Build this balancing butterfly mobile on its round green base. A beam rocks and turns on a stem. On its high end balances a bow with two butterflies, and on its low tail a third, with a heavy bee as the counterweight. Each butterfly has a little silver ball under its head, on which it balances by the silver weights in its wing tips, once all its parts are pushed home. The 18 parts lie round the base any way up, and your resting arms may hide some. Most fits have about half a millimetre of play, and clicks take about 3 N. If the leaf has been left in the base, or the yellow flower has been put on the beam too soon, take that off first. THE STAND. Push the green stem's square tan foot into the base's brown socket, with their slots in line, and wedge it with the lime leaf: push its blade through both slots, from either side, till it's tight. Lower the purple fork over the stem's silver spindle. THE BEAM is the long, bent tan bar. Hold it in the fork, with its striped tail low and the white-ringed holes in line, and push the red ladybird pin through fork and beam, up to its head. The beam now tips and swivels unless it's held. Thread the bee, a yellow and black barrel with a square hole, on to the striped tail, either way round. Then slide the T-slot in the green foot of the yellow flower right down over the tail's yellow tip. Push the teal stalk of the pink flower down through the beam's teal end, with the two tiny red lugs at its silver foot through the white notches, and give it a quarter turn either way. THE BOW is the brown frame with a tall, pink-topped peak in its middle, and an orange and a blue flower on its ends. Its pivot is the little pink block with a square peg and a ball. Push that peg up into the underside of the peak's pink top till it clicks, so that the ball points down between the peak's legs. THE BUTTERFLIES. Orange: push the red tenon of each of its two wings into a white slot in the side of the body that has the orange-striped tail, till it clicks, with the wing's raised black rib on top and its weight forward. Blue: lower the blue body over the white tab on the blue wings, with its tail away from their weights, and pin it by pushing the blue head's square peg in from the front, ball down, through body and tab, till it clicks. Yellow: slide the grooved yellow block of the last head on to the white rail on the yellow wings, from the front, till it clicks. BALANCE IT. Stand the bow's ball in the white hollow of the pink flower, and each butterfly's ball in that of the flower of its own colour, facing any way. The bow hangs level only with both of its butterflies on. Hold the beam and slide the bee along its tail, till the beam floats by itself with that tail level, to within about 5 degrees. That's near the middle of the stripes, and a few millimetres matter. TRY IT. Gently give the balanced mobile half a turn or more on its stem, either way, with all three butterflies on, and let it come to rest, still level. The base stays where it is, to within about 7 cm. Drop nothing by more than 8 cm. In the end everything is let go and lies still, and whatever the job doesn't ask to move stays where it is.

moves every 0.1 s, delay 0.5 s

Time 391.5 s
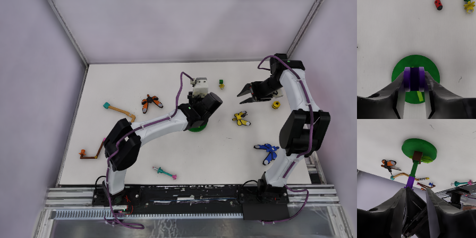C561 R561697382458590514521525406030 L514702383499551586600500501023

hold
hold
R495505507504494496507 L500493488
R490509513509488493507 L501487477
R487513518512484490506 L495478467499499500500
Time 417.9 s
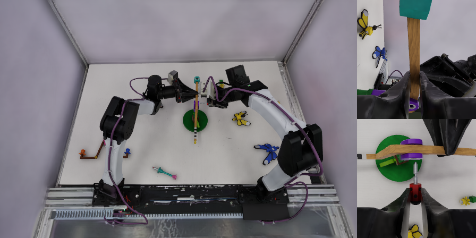C561 R526698380432568525508473596015 L516700394598504519501401516012

R498500499
R497500499
R496500499
R496500499
R496500500
R495500501
R494500502
R493499502
R492499502
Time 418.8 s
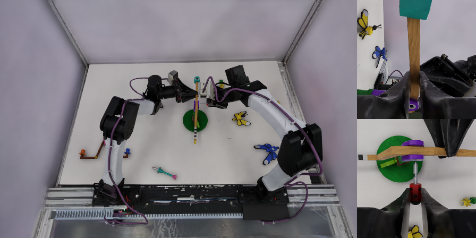C561 R525698379431568524507473596015 L516700394598504519501401516012

R494499501
R496499501
R499499502
hold
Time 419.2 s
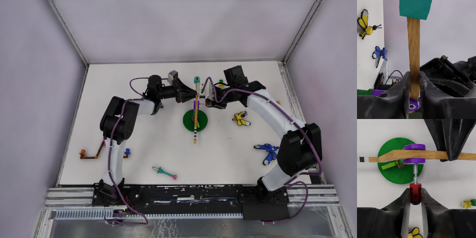C561 R524698379431568524507473596015 L516700394598504519501401516012

hold
hold
hold
hold
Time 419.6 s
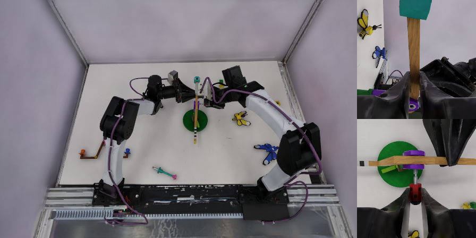C561 R522698379430567524507473596015 L516700394598504519501401516012

hold
R502499501
R503499501
R503499500
R502499500
hold
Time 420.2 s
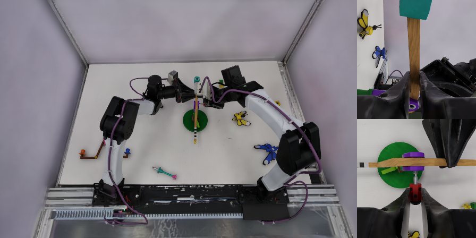C561 R521698379430568524507473596015 L516700394598504519501401516012

hold
hold
hold
R498499500
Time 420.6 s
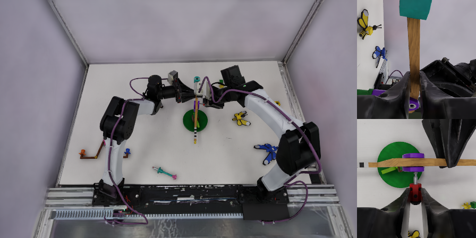C561 R522698379431568524508473596015 L516700394598504520501401516012

R495499500
R494499500
R492498499500499501490
R489498499500498502490
R489498500500498503490
R487498499500498503490
R484497499501497504490
R484497499501497504490
R481497499501496505490
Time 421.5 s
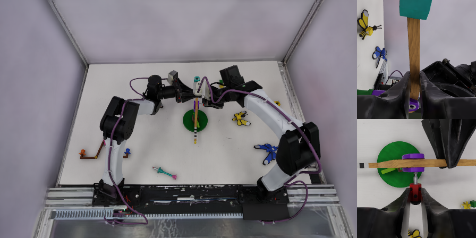C561 R521698379432569525508473596015 L516700394598504520501401516012

R481496500501496505490
R481496500501496505490
R483496499501496505490
R485496499501496505490
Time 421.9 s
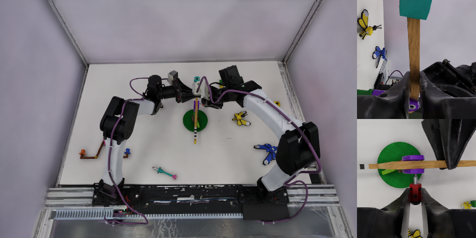C561 R520698379432569525508474596015 L516700394598504519501401516012

R486496499501496505490
R487496499501496505490
R487496499501496505490
R488496499501496504490
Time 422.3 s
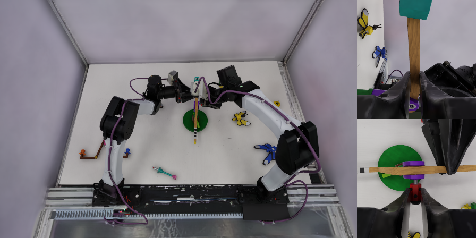C561 R518698379432569525508473596015 L516700394598504519501401516012

R491496499500497504490
R493497499500497504490
R493497499500497504490
R493497498500497503490
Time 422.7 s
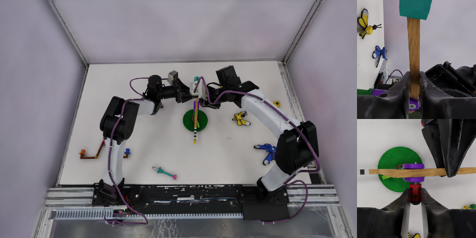C561 R517698379431568525508473596015 L516700394598504519501401516012

R496498499500498502490
R500500500500500500490
R500500500500500500514
R499500500500500500512
R499500500500500500511
R505501502
R506501502
R506501502
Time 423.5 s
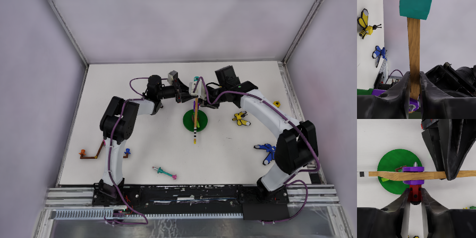C561 R516698379430567524507473596021 L516700394598504519501401516012

R505501502
R510500501500501499500
R514500501500500500500
R520500500500501499500
R522501499
R525502499
R522503497500501497500
R521503495500501496500
R521503493500501496500
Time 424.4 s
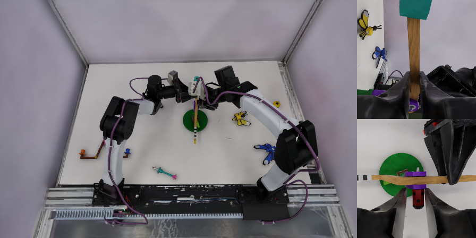C561 R516697379428566523506474596027 L516700394598504520501401516012

R523503493500502496500
R525503493500503496500
R525503492499503496500
R522503491499502496500
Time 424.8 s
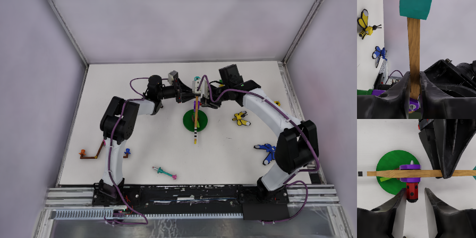C561 R519697381428565523506473596027 L516700394598504519501401516012

R519502492499502496500
R517503491500501497500
R515502491500501497500
R515502492500501497500
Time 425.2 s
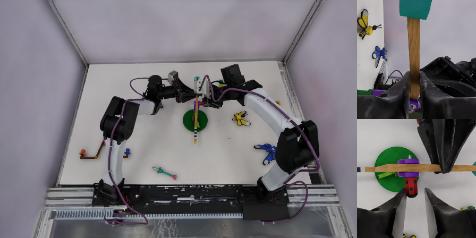C561 R521697381429566524507473596027 L516700394598504519501401516012

R515501492500502497500
R513501493500502497500
R509501495
R505503498
